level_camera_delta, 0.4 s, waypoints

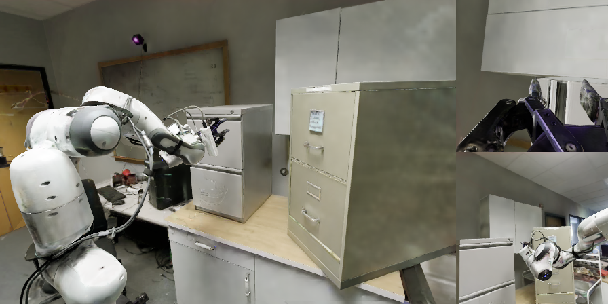R -16 132 1062, 73 -32 60, 21 94 26, 51. Camera 744, -1 24 97, 100 4 0

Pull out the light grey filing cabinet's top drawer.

R447485548504492497505
